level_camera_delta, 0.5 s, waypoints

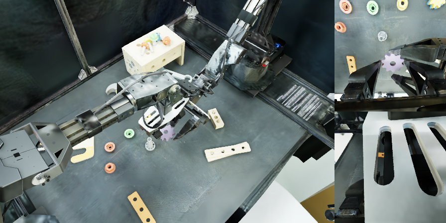R 1 636 352, -64 40 -66, -72 1 70, 63. L -7 638 352, -5 100 4, 70 0 71, 51. Camera 765, 0 84 55, 100 0 0

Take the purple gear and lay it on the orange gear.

R499501501500501500460 L500501500500500500459
